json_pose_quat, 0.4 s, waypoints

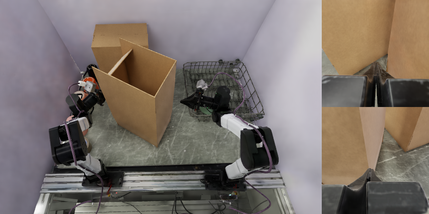R 350 -88 215, 30 95 -5, 95 -30 -3, 0. L 414 311 205, 83 -56 4, -56 -83 -1, 0. Camera -178 9 956, 55 2 -83, 3 -100 0
{"right": {"position": [0.350, -0.088, 0.215], "rotation": [0.417, -0.588, -0.421, -0.550], "gripper": 0.000}, "left": {"position": [0.414, 0.311, 0.205], "rotation": [0.211, 0.660, -0.205, 0.691], "gripper": 0.000}}

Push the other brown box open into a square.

{"right": {"position": [0.196, -0.039, 0.218], "rotation": [0.441, -0.573, -0.488, -0.489]}, "left": {"position": [0.483, 0.258, 0.204], "rotation": [0.298, 0.650, -0.284, 0.638]}}
